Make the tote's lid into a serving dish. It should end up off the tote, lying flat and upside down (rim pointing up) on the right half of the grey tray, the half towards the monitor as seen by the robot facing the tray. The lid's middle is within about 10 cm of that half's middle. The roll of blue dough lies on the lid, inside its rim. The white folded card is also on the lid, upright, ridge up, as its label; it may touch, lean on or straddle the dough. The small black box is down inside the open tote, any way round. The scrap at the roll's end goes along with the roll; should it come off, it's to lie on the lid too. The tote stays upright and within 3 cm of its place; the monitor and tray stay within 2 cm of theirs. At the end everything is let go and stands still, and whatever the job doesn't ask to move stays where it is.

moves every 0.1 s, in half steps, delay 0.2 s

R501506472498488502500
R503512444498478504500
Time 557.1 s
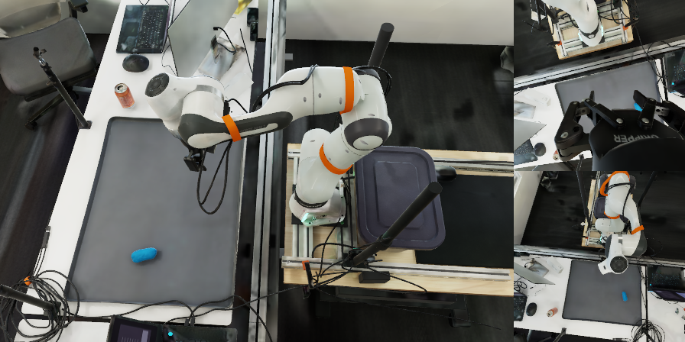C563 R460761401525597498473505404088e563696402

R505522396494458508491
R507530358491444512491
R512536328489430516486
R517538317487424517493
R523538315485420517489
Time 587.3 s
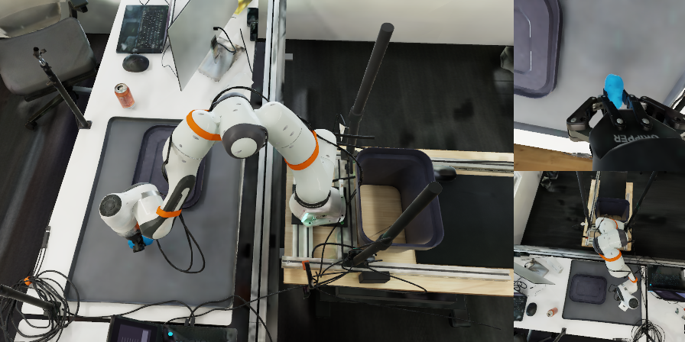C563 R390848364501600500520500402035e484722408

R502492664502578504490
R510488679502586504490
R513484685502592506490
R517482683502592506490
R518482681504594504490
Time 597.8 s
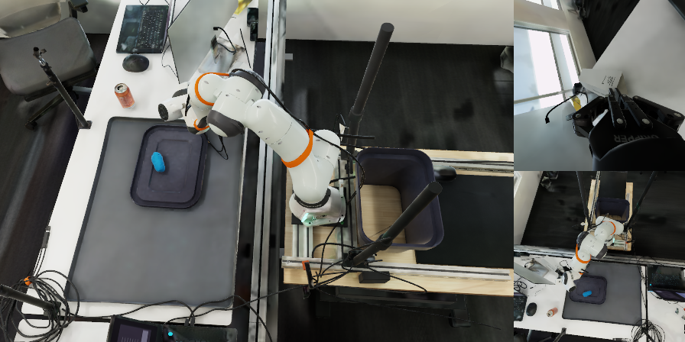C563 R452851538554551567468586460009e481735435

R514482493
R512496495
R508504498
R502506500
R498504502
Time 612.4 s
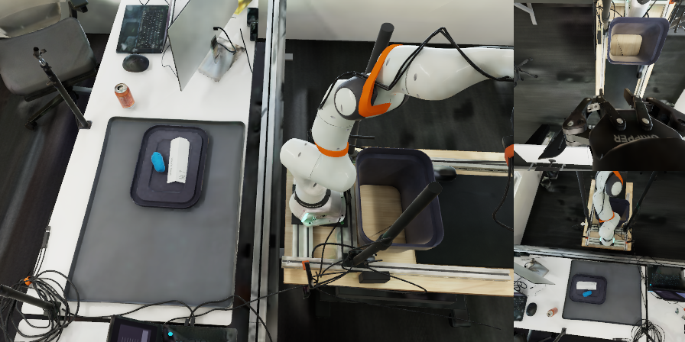C563 R651711341507600497503502600052e573700414

R518686423499498524500e548522500
R502708422501496526500e552524496
R487736425503494530500e557528489
R467786426506492534500e563532477
R467724444505492528500e549526484
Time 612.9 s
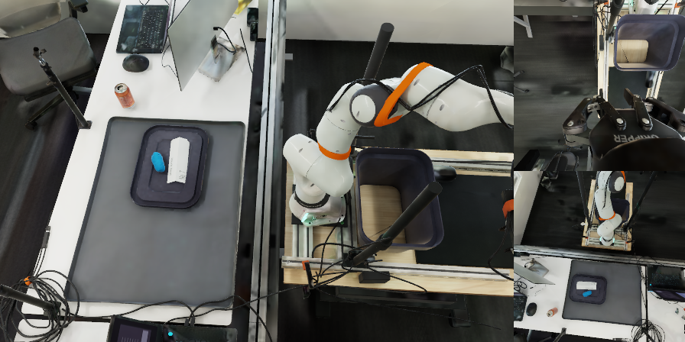C563 R655754326488599504505496600052e583704410

R444738455509490528500e549528478
R429744471511488529500e547530472
R407770486515484531500e546530462
R422704492511486523500e533524474
R412698508513486523500e531522471
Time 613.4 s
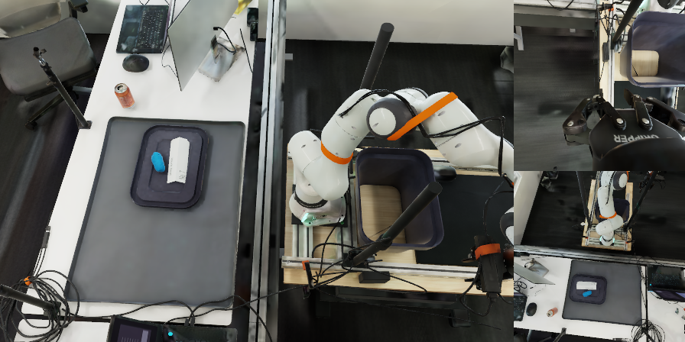C563 R645796320471595512505489599052e591709405

R409682522513484519500e525520469
R400684535515482519500e520518465
R398668541515482517500e518516467
R412634540513484513500e511514472
R439590529510486506500e505506482
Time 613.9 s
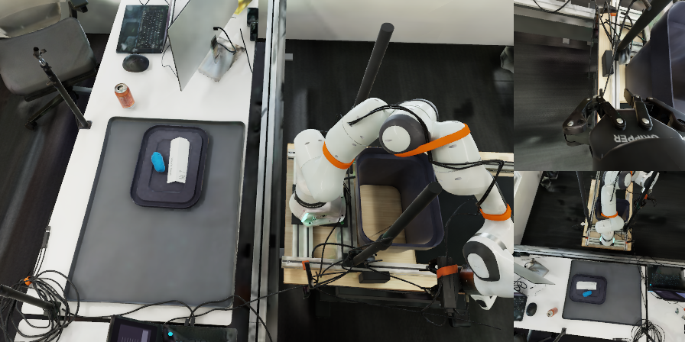C563 R628832325456588521503478598052e597713399

R467548516504488502500e498500492
R488520505500490498500
R496508500498490498500
R498506498498490498500
R498506498498490498500
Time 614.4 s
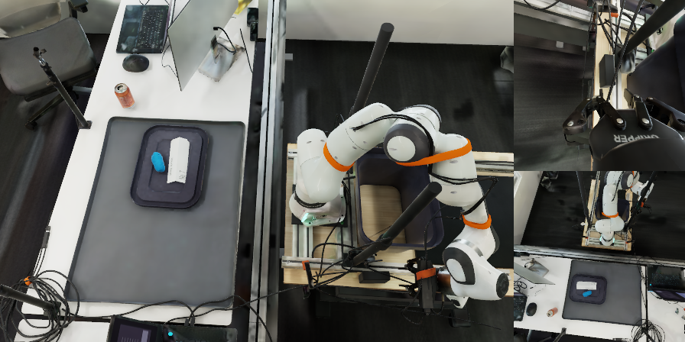C563 R620842329452584524502473596052e600716395

R498506498498490498500
R496504500498492498500
R496502504
R496500506
R498498506
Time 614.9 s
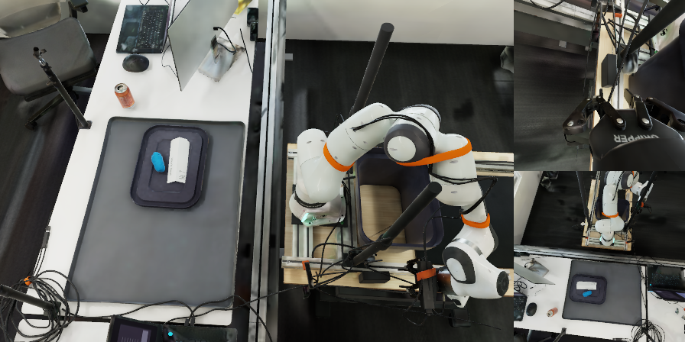C563 R620843328452585522498474597052e599715396

R500496506
R502496504
hold
hold
hold
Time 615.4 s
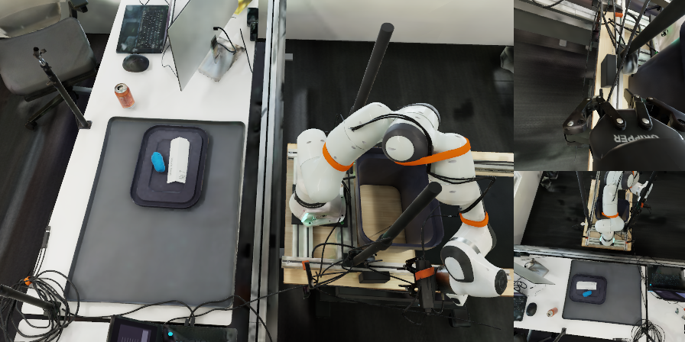C563 R620843329452585522497474596052e598715396

hold
R498500496
R476514499500504500500
R456530504
R442544509500506500500
R437552513
R447554516
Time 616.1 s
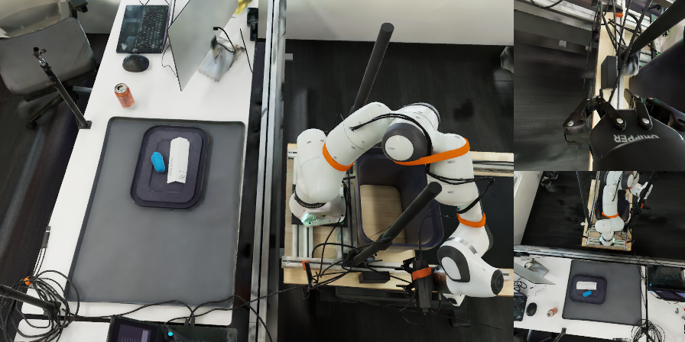C563 R616846329452585522499475597052e598714396

R459554516
R473548515
R485546513
R496534508502504496460
R500526502502504498460
